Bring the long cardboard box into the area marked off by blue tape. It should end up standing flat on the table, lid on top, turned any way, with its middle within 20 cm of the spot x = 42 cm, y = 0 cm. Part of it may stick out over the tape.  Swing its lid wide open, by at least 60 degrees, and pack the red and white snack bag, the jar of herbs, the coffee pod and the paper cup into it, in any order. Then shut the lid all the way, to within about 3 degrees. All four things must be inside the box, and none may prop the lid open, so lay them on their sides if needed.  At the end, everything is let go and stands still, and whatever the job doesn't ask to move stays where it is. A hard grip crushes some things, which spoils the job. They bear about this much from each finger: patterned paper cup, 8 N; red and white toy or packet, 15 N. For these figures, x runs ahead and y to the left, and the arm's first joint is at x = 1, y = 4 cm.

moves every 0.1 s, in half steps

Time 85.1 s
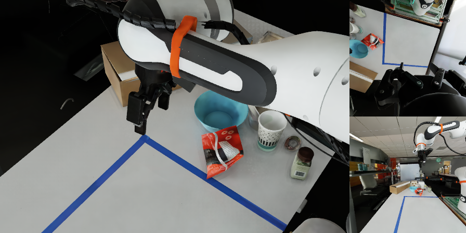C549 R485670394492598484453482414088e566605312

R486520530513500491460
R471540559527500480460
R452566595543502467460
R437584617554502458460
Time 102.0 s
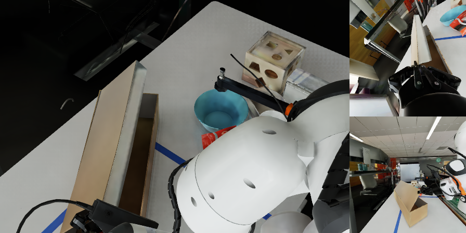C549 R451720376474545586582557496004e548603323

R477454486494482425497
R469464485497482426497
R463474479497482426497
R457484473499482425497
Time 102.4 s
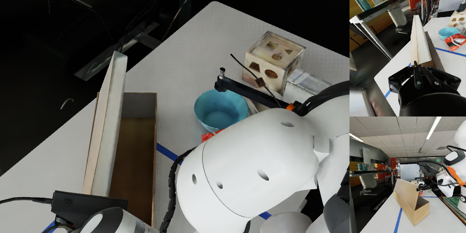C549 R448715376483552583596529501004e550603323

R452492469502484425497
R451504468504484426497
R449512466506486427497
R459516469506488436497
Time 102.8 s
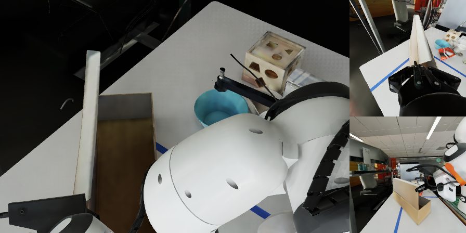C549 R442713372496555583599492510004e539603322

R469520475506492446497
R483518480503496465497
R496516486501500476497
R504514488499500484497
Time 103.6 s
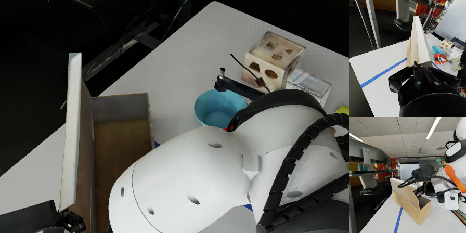C549 R437714370502553585596474514004e530604320

R511512491497502495497
R510512493
R508510495
R508510497
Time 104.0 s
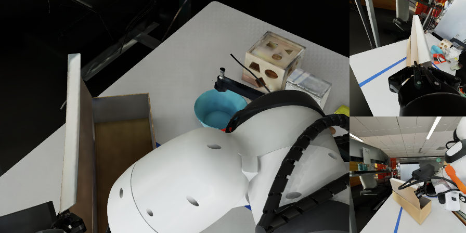C549 R438714369504553585595472513004e530605320

R506510498
R506510498
R506510498
R506510498
R506510498
R506510498
R506510498
R506510498
R506510498
R506510498498502501533
R506510498498502501533
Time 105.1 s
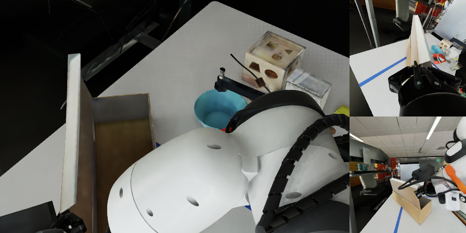C549 R438714369504553585595472513006e529605320

R506510498500502500533
R502506499500500500529
R494494502502498503520
R489484502502498506510
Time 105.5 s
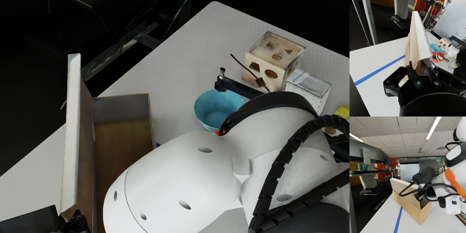C549 R440717369507554584595470512036e528605320

R489482502502498506500
R489482502502498506500
R489484502502498506500
R494488502
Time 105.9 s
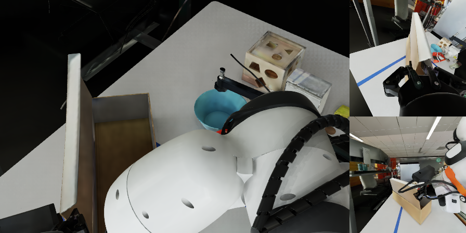C549 R439716369505554584595472512036e529605320

R497494502
hold
hold
R503504501
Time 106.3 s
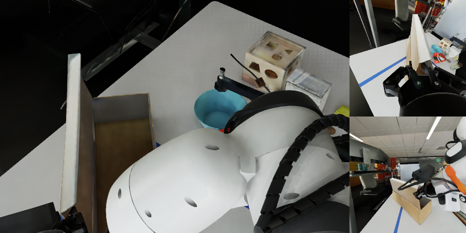C549 R438715369504553585595473512036e529605320

R503504501
R503504501
R503504501
R503504501
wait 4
R500494471
R502490444
R533490433499512503500
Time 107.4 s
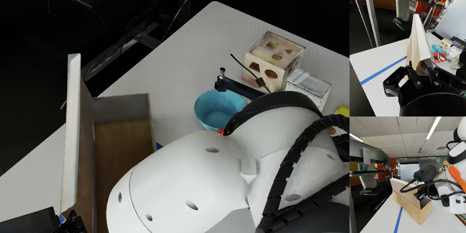C549 R438715367503553585595473514036e529605320

R568492435499526506500
R617502472501542509500
R651514505502552511500
R667526542504552509540
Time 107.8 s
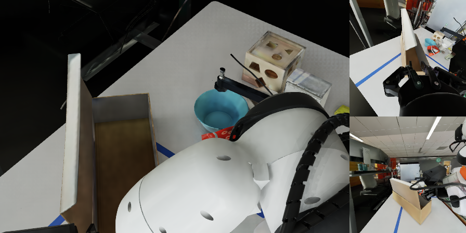C549 R451717361515553583598478496037e533604319

R673534565505548508540
R671540580507540507538
R666544588508536505528
R657544592510530505519
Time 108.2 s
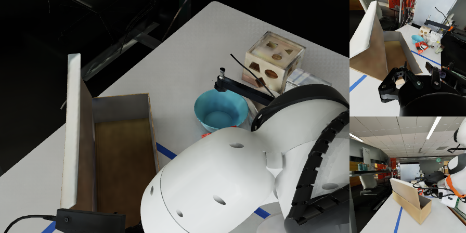C549 R476724373530550581595482475071e538603322

R648548593510526505510
R642552594509524506500
R641552593509524506500
R639554594509524506500
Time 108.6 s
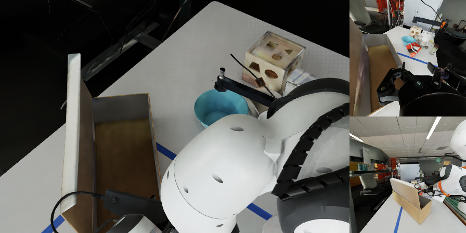C549 R497731388539545580592486463076e539603325

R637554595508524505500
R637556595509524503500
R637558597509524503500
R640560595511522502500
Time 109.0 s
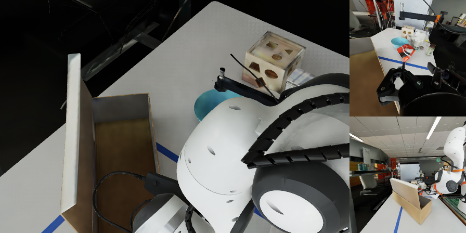C549 R518739401546543578588491453076e537604330

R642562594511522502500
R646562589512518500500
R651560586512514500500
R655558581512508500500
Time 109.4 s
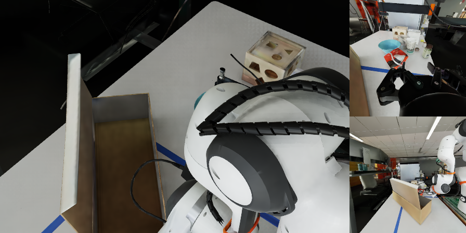C549 R536746412551540577585495447076e530606336

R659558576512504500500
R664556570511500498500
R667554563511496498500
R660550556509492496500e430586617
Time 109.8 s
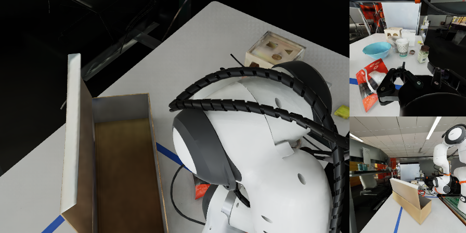C549 R562754420549536580585499448076e521614350

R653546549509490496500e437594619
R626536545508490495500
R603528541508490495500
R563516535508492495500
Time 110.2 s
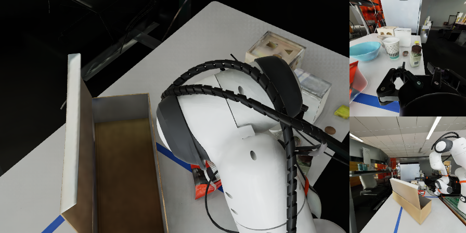C549 R580760423545535582587501452076e516623362

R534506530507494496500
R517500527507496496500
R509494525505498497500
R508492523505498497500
